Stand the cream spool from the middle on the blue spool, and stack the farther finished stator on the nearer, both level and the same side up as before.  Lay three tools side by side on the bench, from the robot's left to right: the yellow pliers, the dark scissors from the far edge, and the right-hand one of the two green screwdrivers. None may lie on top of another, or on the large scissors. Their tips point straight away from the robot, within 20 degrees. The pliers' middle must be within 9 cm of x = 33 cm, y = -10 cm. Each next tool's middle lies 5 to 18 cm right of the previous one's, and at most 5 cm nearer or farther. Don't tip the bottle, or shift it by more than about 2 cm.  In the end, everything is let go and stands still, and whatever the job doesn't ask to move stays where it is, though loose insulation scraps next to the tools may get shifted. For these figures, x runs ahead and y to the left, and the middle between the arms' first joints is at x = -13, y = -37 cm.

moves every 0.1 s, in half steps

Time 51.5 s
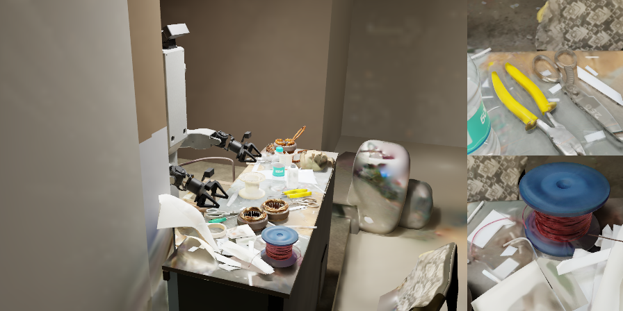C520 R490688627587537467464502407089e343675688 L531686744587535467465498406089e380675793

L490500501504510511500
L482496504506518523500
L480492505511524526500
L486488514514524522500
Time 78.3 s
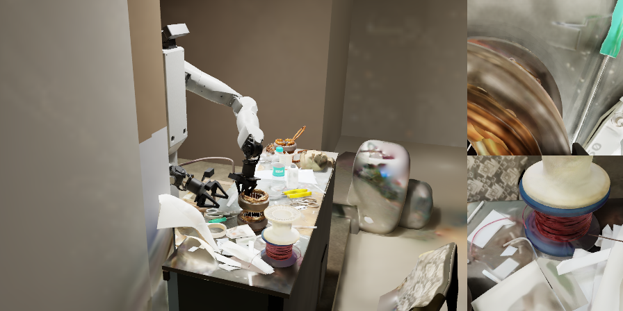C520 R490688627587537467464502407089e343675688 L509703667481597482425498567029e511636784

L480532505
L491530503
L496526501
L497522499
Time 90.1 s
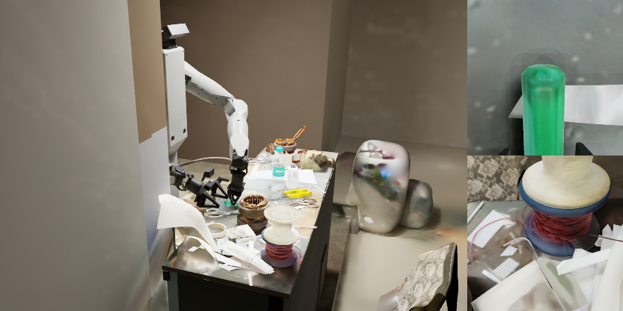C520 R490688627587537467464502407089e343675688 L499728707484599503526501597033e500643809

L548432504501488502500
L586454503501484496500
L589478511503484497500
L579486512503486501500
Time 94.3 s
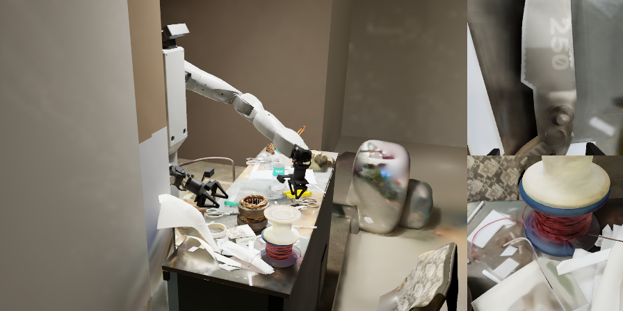C520 R490688627587537467464502407089e343675688 L574724712489599504473494596043e513633787

L493550505
L495542504
L492532503
L494518500500500500460
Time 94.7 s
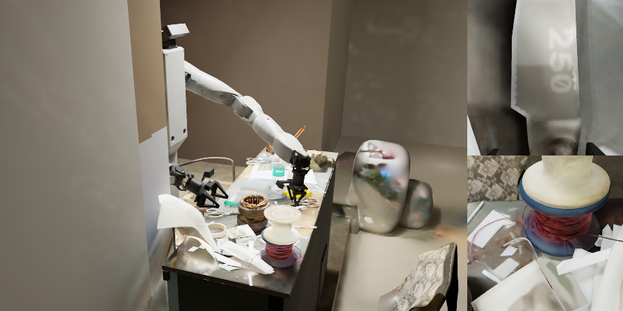C520 R490688627587537467464502407089e343675688 L573731712489599504473493596037e512635785

L498508501502500499460
L500502500500500500469
L498502501500500500473
L498502501500500500473
L499502498500500500473
L500458500
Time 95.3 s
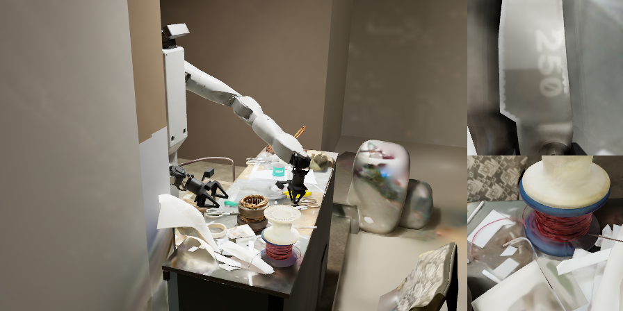C520 R490688627587537467464502407089e343675688 L573731712489599505473493596028e512635785

L498412501
L499426498
L524452502e503490516
L525478504e499500503
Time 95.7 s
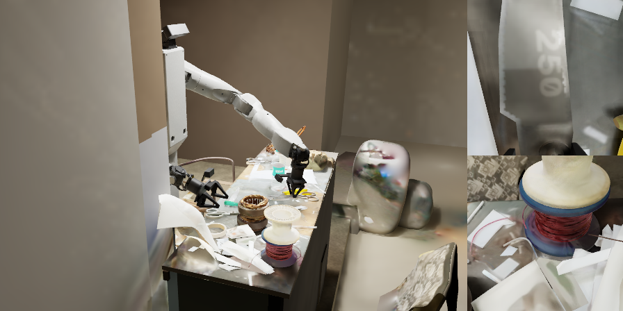C520 R490688627587537467464502407089e343675688 L572721711489599504474493596028e513633789

L504496505
L497502503
L499500504
L503496503
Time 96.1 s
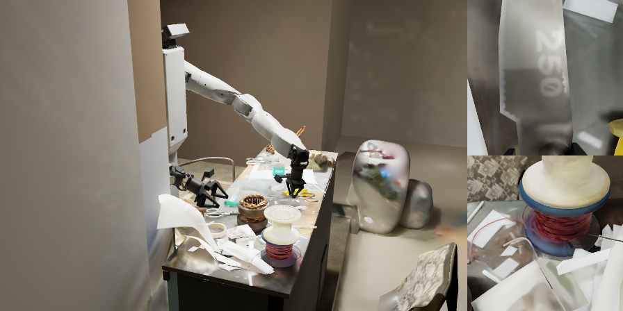C520 R490688627587537467464502407089e343675688 L571723712488599506474491596028e512634789

L508490497
L508492497
L506494500
L502496499
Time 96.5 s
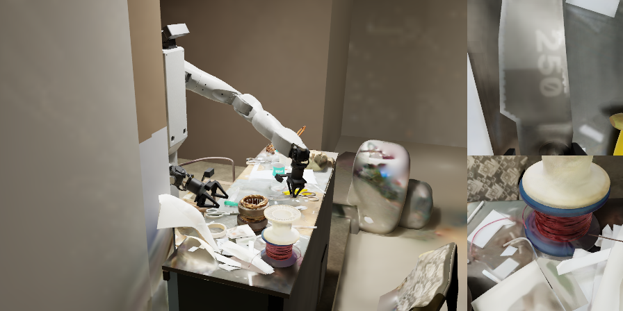C520 R490688627587537467464502407089e343675688 L571722712489599505474492596028e512634790

hold
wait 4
L479496501494486500490
L458492502486470503490
L441494508485464505490
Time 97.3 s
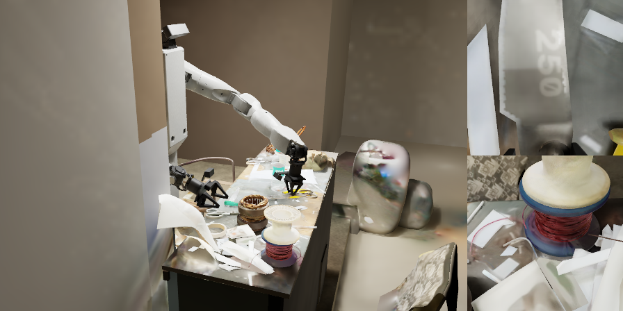C520 R490688627587537467464502407089e343675688 L568718711489599497461498592028e511634795

L440502517487464507490
L440504515487464507490
L439504509486464507490
L442502510488464508490
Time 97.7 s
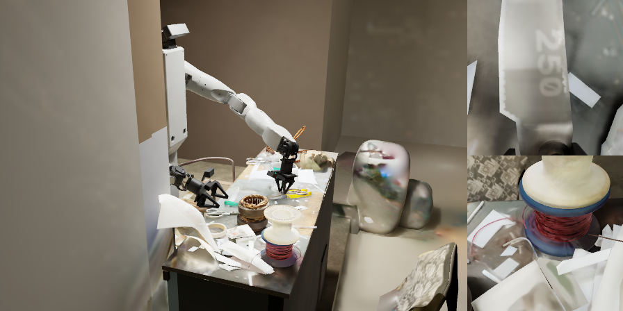C520 R490688627587537467464502407089e343675688 L557718713487598485438504578028e506637807

L446498509490464508490
L448500510490464508490
L448502508490464508490
L446504511491464510490
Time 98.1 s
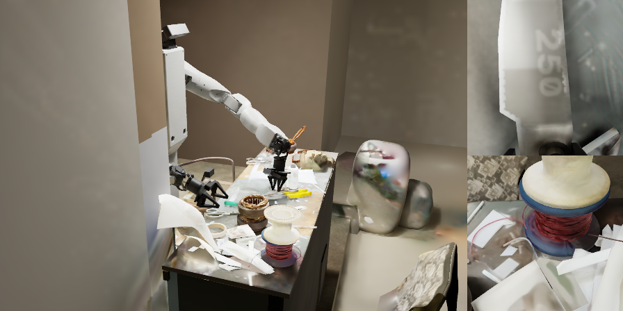C520 R490688627587537467464502407089e343675688 L549716713488596474419505559028e499639817

L447504513493464511490
L448504510493462511490e454526538
L452504509495462510490e453528534
L450508507495464510490
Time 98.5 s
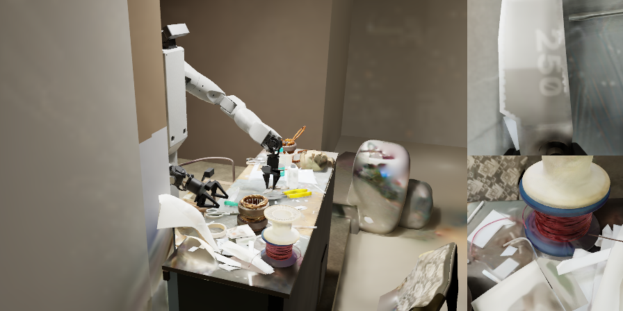C520 R490688627587537467464502407089e343675688 L543714715491594467406503534028e492643824

L446512509497466514490
L450508507496464512490
L456506507498462511490
L456506507498464513490
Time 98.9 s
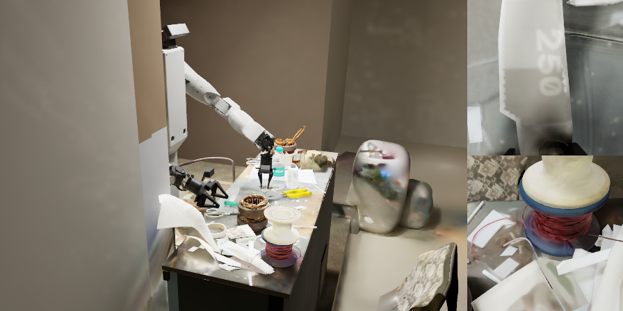C520 R490688627587537467464502407089e343675688 L536714716494593463400496507028e484647828

L451510507498464513490
L455510503500464513490
L452512502501464515490
L449514495499466515490
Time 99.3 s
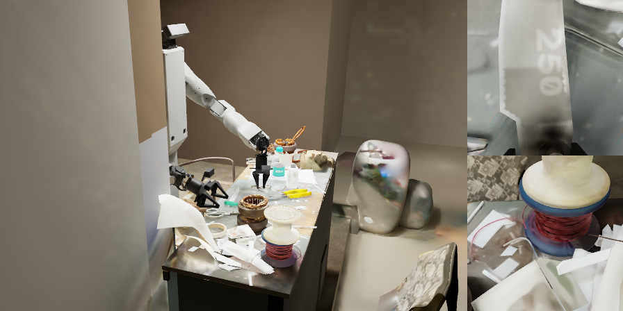C520 R490688627587537467464502407089e343675688 L530716717496592462402489484028e479650831

L461500499501460515490e573400538
L480492516507450513490e561408533
L495490523510442509490e544430527
L481496519512438515490e522460520
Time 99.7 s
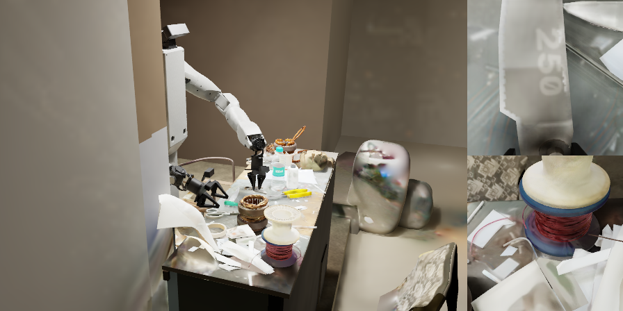C520 R490688627587537467464502407089e343675688 L528715716499592461408484465028e485641834

L461506516513438519490e502486512
L454516514514438521490e492504503
L451518511514440521490
L453520506515444518490
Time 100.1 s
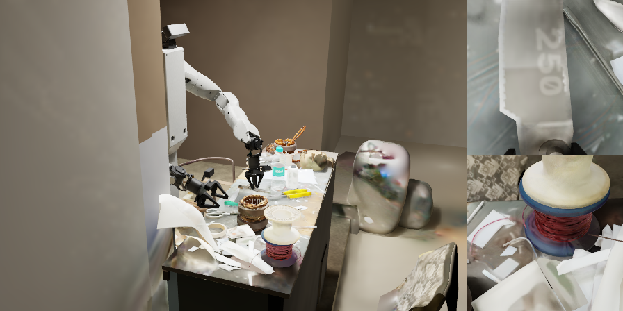C520 R490688627587537467464502407089e343675688 L526715719505594468424482437028e485640835

L452526502515446518490e500512487
L440534492511452519490e515502482
L455524488510458516490
L485516486509462507490
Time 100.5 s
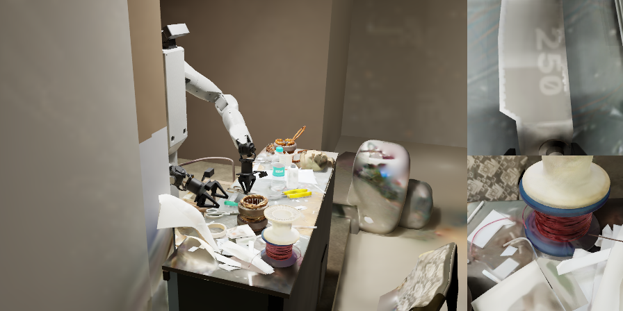C520 R490688627587537467464502407089e343675688 L517722720503597478451482415028e485643833

L494516483508462504490e511512473
L476534487506470506490e519502476
L480534490506482506490
L493524492503486503490
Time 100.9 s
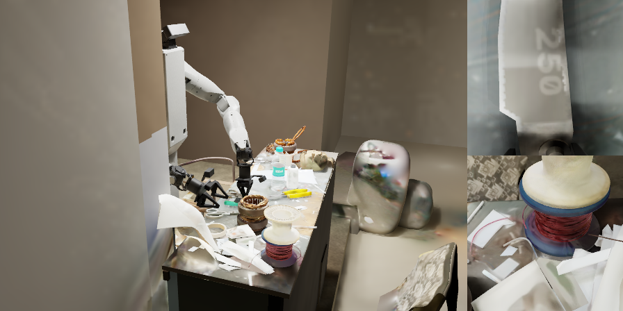C520 R490688627587537467464502407089e343675688 L514728719503599484469485406028e488643829

L507512489502486499490
L504508492502490499490e521488488
L499508492
L494512494500496500490
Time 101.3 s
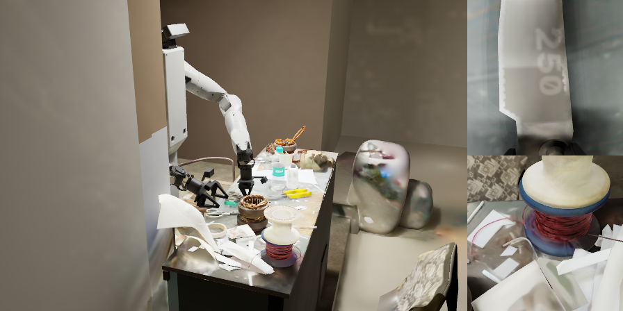C520 R490688627587537467464502407089e343675688 L516729719505599485475487404028e491642827

L492518494
L490520495499496503490
L489514493499498503518e508496493
L487512494499498503518e509494495
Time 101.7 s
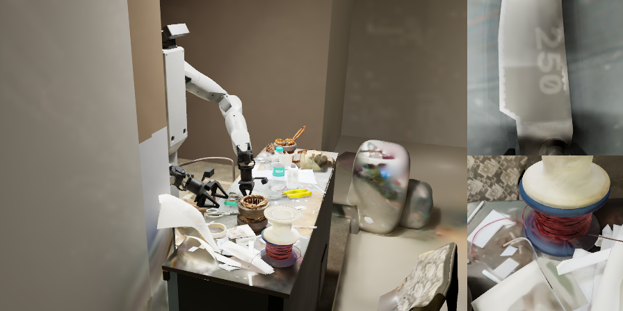C520 R490688627587537467464502407089e343675688 L516731718505599485477486404034e491642827

L492504494500500500516
L491506499
L491506499
L489506500
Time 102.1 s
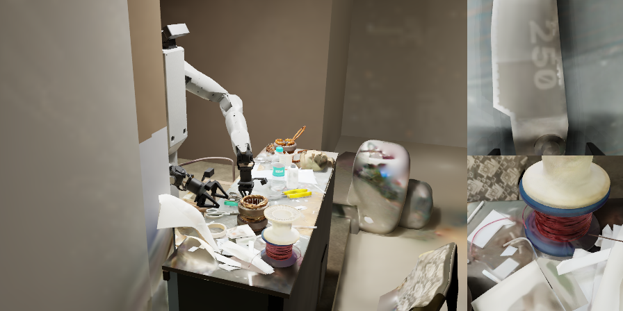C520 R490688627587537467464502407089e343675688 L516731718505599484478486404043e492641826

L492506501
L494504502
L496502501
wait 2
L500470500500508500500
L502438499501516497500
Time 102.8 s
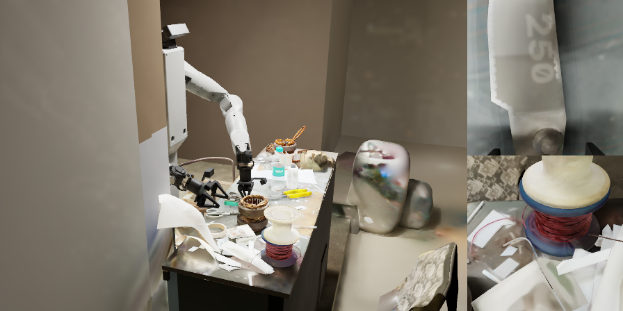C520 R490688627587537467464502407089e343675688 L514729717504599485475487404043e493640826

L506440500498528494500
L531448504496536489500
L532472512499538490500
L526480514499538492500e521460512
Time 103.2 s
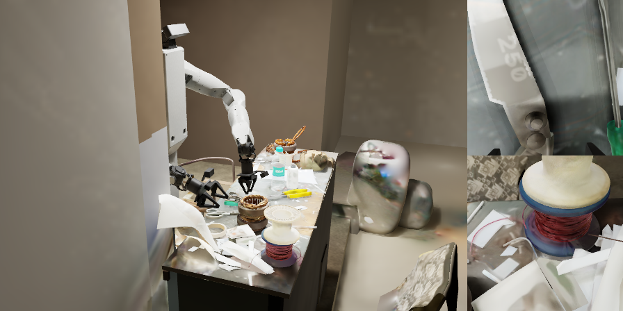C520 R490688627587537467464502407089e343675688 L518721717506598481451486414043e497633828

L521488512497540492500e519460512
L531482510497538491500
L540480511498536488500
L536486513498538488500
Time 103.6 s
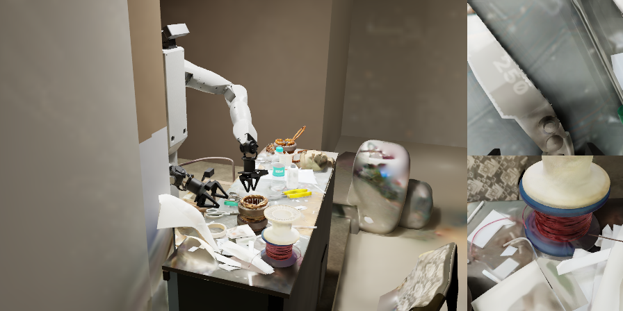C520 R490688627587537467464502407089e343675688 L521718717506597477428488432043e500628830

L534490513500538489500
L530496519503538490500
L533494516503538490500
L537490514502536489500
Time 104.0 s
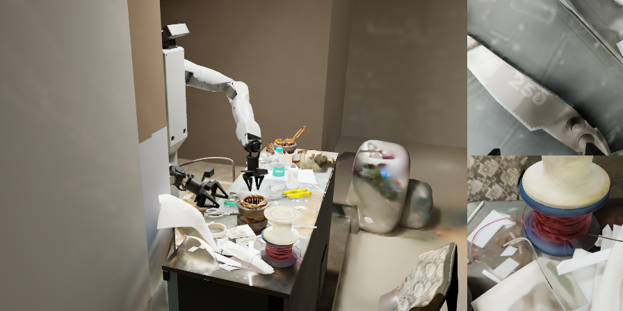C520 R490688627587537467464502407089e343675688 L525718719505597475411493455043e502623830

L541490513502536489500
L539492514505536490500
L541490513507536489500
L541488509506538487500e511486494
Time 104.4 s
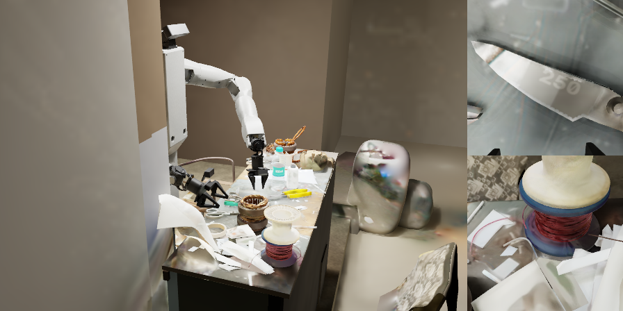C520 R490688627587537467464502407089e343675688 L531717722505597477402500480043e506617829

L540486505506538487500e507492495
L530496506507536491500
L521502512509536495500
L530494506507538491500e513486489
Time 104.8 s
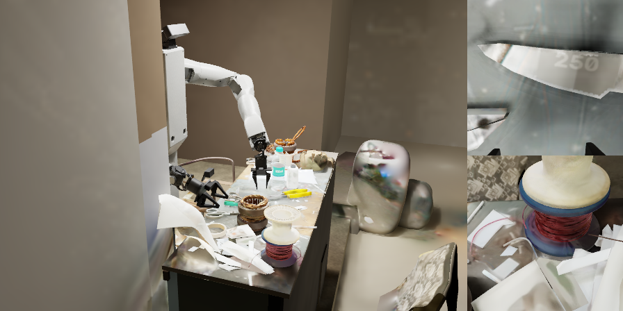C520 R490688627587537467464502407089e343675688 L535718724504598481400505508043e508614827

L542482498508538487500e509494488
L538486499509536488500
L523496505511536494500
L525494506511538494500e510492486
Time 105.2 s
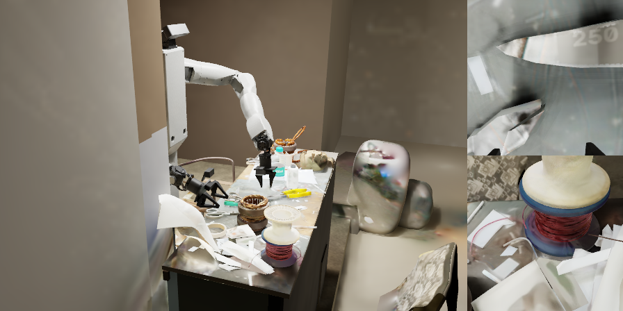C520 R490688627587537467464502407089e343675688 L540716725505599486407510535043e511611824

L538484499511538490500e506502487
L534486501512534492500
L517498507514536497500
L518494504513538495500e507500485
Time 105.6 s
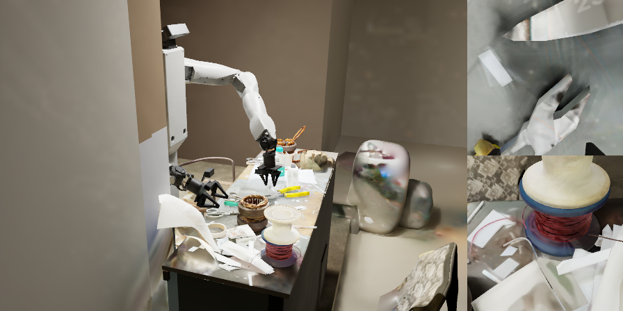C520 R490688627587537467464502407089e343675688 L545715726506600493420509560043e513609821

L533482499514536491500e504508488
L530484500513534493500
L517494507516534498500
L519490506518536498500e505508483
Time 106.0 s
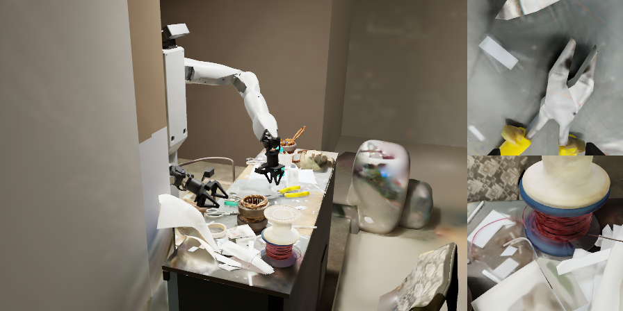C520 R490688627587537467464502407089e343675688 L550712727509600502439504579043e515609818

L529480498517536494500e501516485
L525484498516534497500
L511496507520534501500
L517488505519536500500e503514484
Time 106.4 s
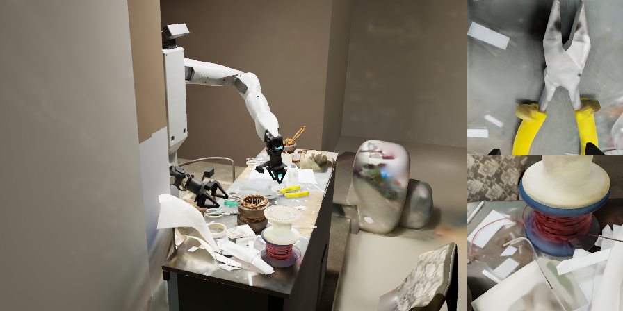C520 R490688627587537467464502407089e343675688 L554709727512599512461494592043e516610815

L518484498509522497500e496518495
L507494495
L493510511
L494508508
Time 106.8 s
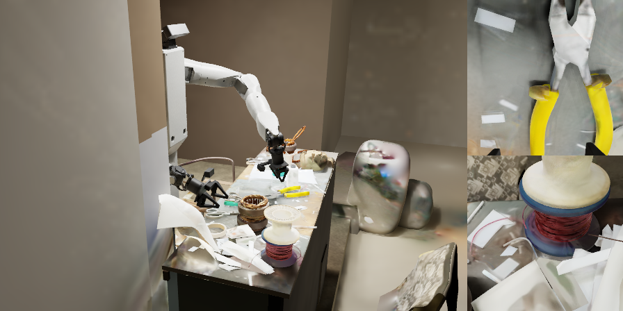C520 R490688627587537467464502407089e343675688 L557707725515598512468494594043e516612814

L498504505
L498502505
L499502504
hold
L490528514501492502508
L482554526501484502508
L478560529501486502506e469560515
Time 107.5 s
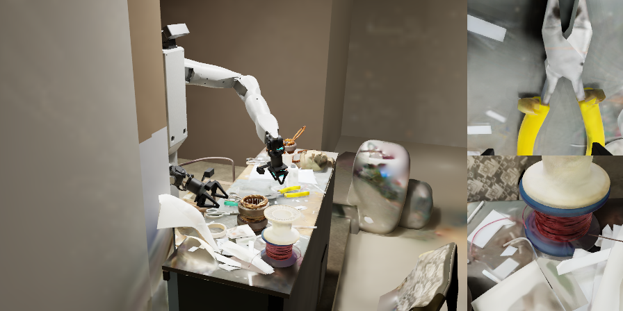C520 R490688627587537467464502407089e343675688 L555712728514598513462493592050e514615814

L484568527503492501500e464572513
L492578526503492501500e462576507
L494574525501494502500
L492568518
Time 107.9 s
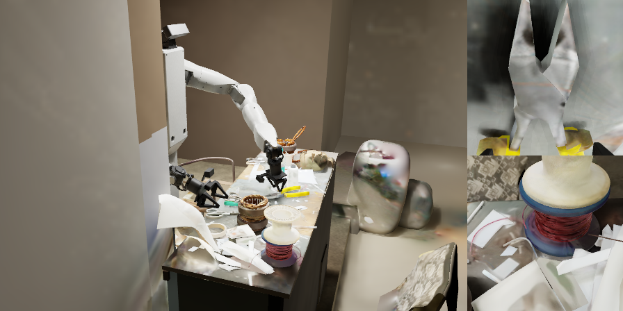C520 R490688627587537467464502407089e343675688 L554725734512598515456492590050e509626816

L499554509e478544493
L503536497e480542490
L501532497
L492524503501502502460
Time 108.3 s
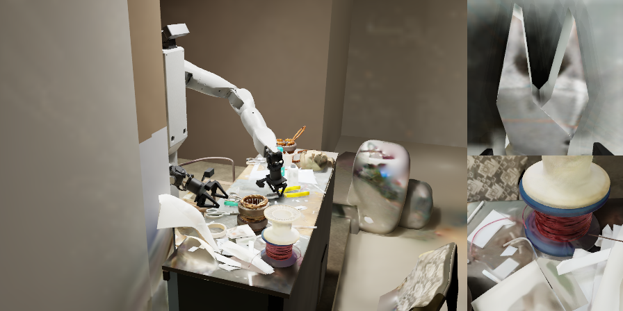C520 R490688627587537467464502407089e343675688 L555731734512598514456493590044e506631815

L497510499500502500460
L501500497500500500462
L501498497500500500472
L501498497500500500472
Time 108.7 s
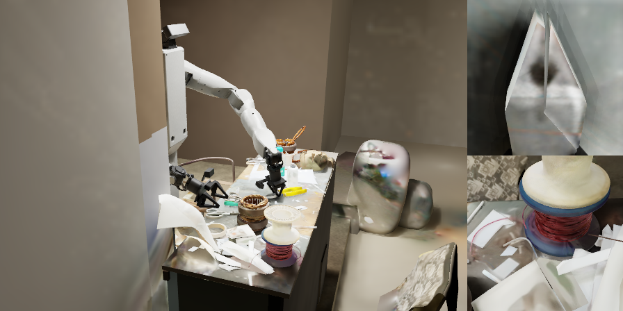C520 R490688627587537467464502407089e343675688 L555732734512598514457493590028e506632815

L502500499502502499472
L499454490
L494408479
L499422479
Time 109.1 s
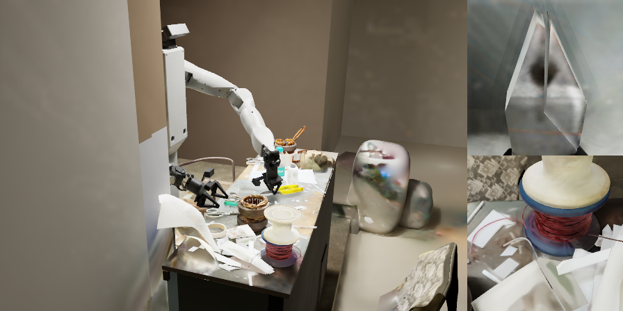C520 R490688627587537467464502407089e343675688 L549726732509598517459489590028e506630815

L522452484494498494490e501492508
L523482500498498494490e496502506
L506498511
L499504509
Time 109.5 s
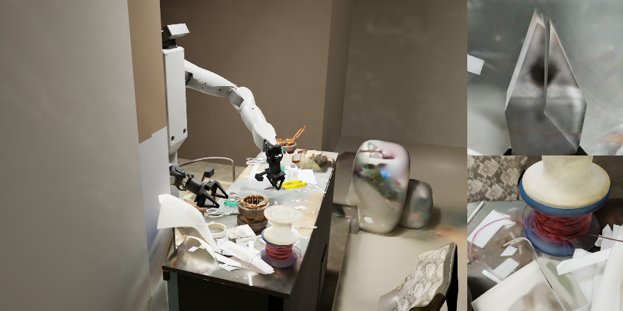C520 R490688627587537467464502407089e343675688 L553721730512598514458492590028e507629816

L502500506
L503498503
L508492499
L508492497
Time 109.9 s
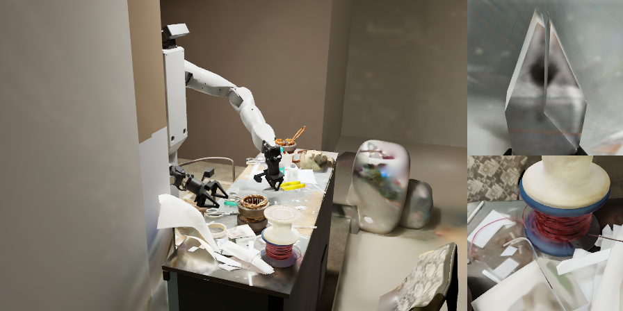C520 R490688627587537467464502407089e343675688 L552722731511598515458491590028e506630816

L506496498
hold
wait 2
L494482470487490505490
L485464441472482510490
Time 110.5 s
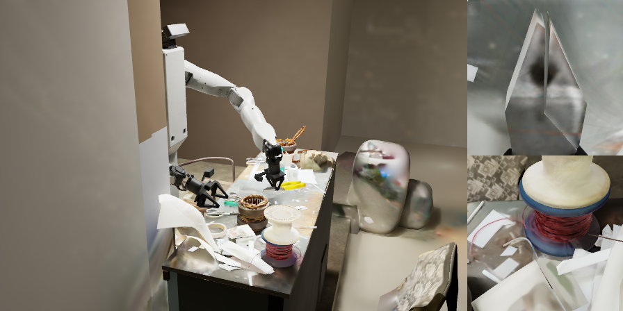C520 R490688627587537467464502407089e343675688 L552721730511599513456493590028e506630816

L481458430466476512490
L476464439471478513490
L470474451473474514490
L467478455475472513490
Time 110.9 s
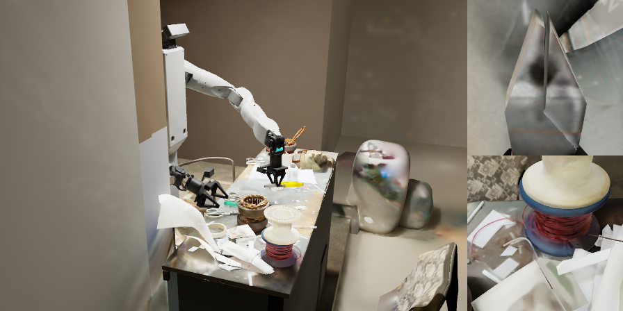C520 R490688627587537467464502407089e343675688 L550710715502599489439510578028e505631817

L468478463478470514490
L469478467478470514490
L473478471479468514490
L473480478482466515490
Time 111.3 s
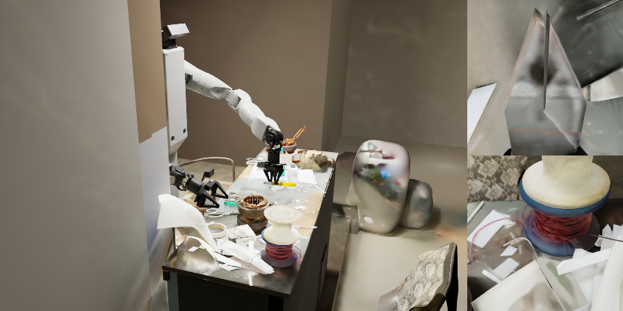C520 R490688627587537467464502407089e343675688 L546704708498597474422514560028e502634819

L469486485485466516490e471530513
L470488487486466515490e469532513
L469494492489466517490
L463500496490466520490
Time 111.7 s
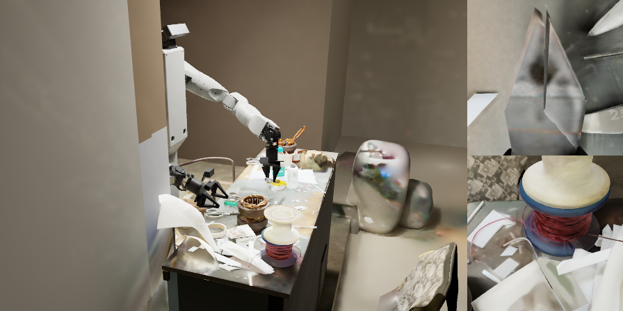C520 R490688627587537467464502407089e343675688 L543700705496594465408510538028e497639821

L468498501492464518490
L472498506493464517490
L472502510498464518490
L471506513499464520490
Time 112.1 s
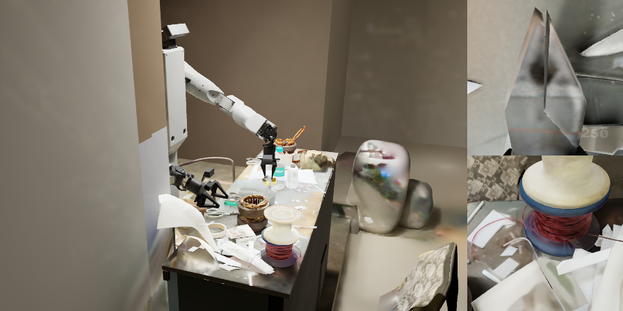C520 R490688627587537467464502407089e343675688 L540698707497592461401501511028e492643824

L469508515500464519490
L470510517500464519490
L469514520503466520490
L485504531505458520490e580352546
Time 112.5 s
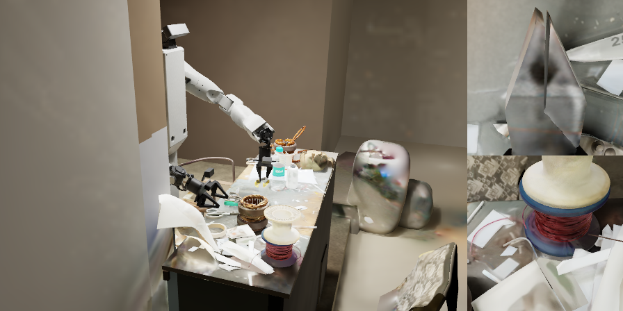C520 R490688627587537467464502407089e343675688 L534701707494592460401491495028e492640827

L498500547510446522490e579344544
L509500561514436522490e570354541
L501512574520430527490e556368537
L494524585525424529490e542390534
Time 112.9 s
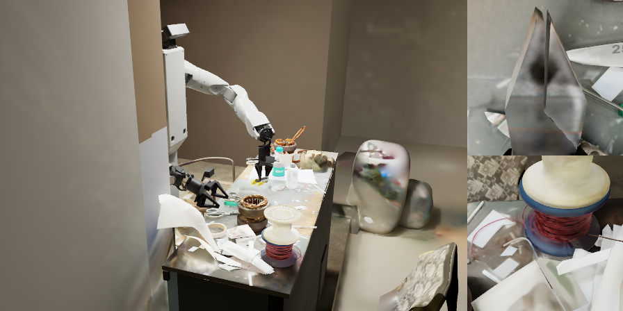C520 R490688627587537467464502407089e343675688 L534701709495592461404485478028e499628830

L495534593530422530490e528414530
L493540598533424528490e518434526
L493546600535426528490e513452519
L488554598538430529490e508466512
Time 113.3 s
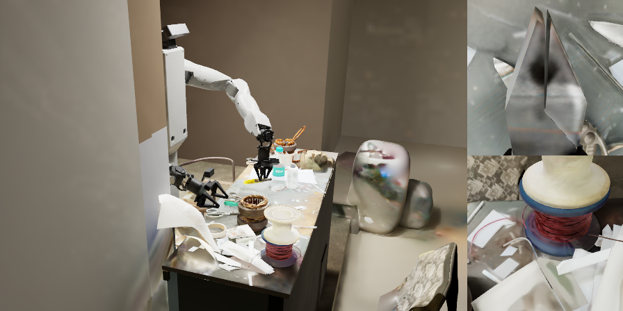C520 R490688627587537467464502407089e343675688 L534705719496595469416480449028e502621832

L487562594539434526490e506480504
L487568588538438524490e506494498
L490574580537446521490
L492572562531456516490
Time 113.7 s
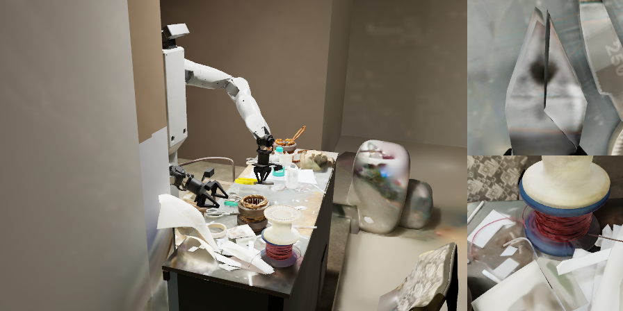C520 R490688627587537467464502407089e343675688 L535716734493599490442487419028e502620833

L491552533519476510490
L486540507506488506490
L484536502505490507490
L488536508506490506490
